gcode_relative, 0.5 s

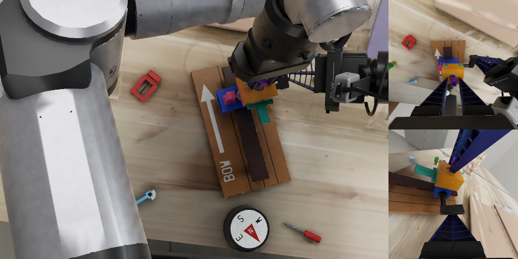R 386 -4 57, 1 92 -38, 88 18 44, 0. L 340 48 135, -9 -4 -99, 36 -93 0, 29. Camera 126 220 847, 17 -10 -98, 9 -99 12

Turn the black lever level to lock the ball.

T1 G91 G1 X0.8 Y-0.6 Z-4.3
T2 G91 G1 X0.0 Y0.0 Z0.0 A0.0 B0.0 C0.0 S29.2
